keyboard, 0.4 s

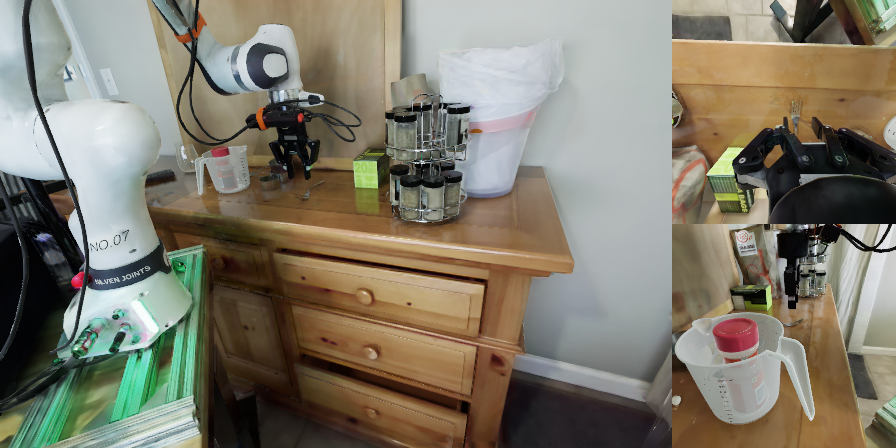R -127 277 843, 0 100 0, -93 0 37, 45. Camera 350, -5 46 89, 100 10 0

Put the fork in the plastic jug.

> a4 f23 s13 x1
